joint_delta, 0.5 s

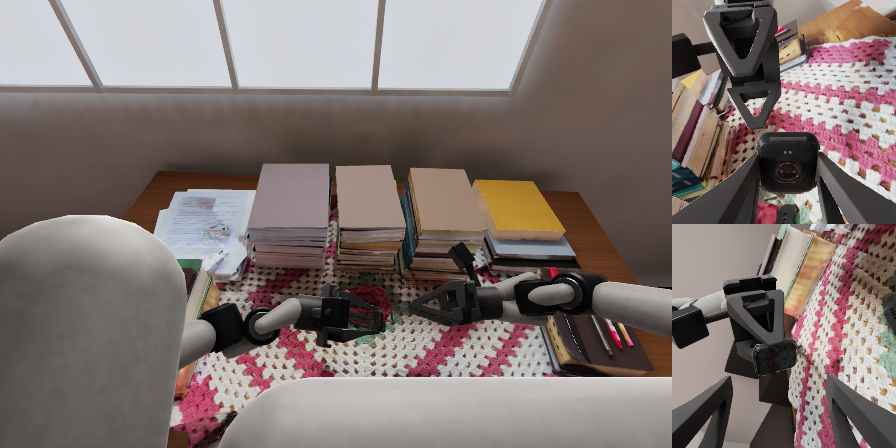R joints -23 61 -57 -95 78 22 -61, 364 -86 149, 1 99 -11, 39 -10 -91, 60. L joints -7 53 -48 -103 -5 -38 -32, 342 -6 139, 1 -97 -25, -90 10 -43, 35. Torso joints 720. Base. Camera 61 61 672, 69 0 -72, 0 -100 0

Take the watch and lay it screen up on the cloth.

R518458505516481486468502 L518458522560535427482465 B500500500
